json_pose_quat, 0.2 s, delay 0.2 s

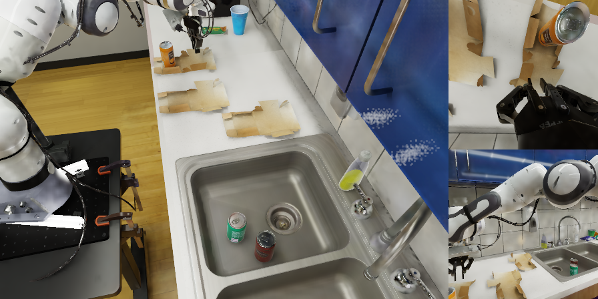R 547 574 89, 4 7 -100, -19 98 6, 28. Camera 407 -573 789, 14 62 -77, 97 -22 0
{"arm": {"position": [0.547, 0.574, 0.089], "rotation": [0.024, -0.095, 0.995, 0.033], "gripper": 0.028}}

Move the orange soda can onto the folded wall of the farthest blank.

{"arm": {"position": [0.499, 0.578, 0.138], "rotation": [0.029, -0.215, 0.976, 0.009], "gripper": 0.086}}
